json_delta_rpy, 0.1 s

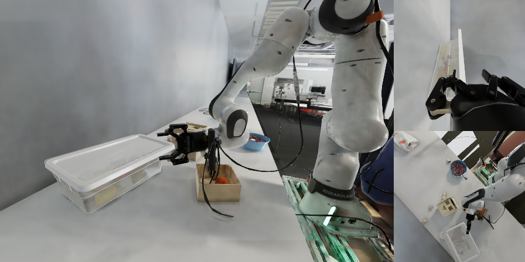R 584 153 138, 80 60 -6, 9 -3 100, 80. Camera 328 621 358, 25 -93 -29, -96 -28 6

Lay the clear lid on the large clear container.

{"arm": {"position": {"x": -8.0, "y": -6.1, "z": 1.9}}}
